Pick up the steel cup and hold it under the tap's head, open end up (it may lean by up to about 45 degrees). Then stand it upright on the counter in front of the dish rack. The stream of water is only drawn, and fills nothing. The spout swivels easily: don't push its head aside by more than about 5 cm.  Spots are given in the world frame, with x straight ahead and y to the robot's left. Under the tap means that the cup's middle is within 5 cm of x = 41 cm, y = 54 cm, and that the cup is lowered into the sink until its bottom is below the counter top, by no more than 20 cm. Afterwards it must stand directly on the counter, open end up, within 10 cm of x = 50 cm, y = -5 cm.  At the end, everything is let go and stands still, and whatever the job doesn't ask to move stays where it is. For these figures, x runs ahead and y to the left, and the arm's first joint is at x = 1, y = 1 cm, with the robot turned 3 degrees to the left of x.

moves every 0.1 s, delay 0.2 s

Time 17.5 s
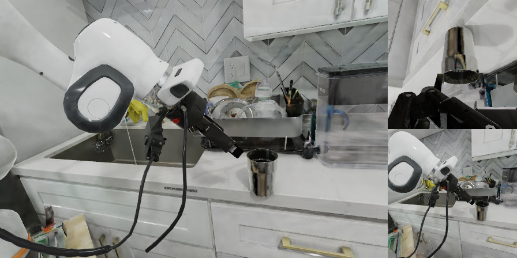C519 R518551352564575516476499597088e382454316

hold
hold
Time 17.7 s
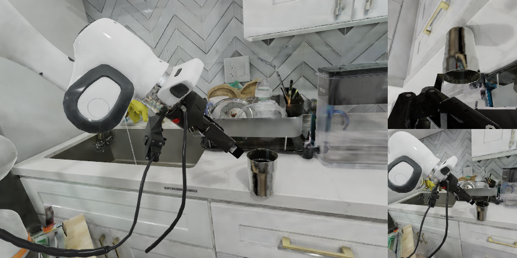C519 R519551352565575516477499597088e382454317

hold
hold
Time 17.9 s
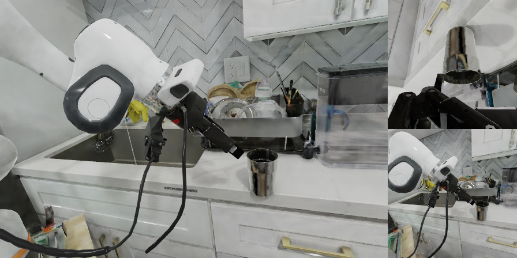C519 R519552352565575516477499597088e382454317

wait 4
R510508498499501500500
R519515495
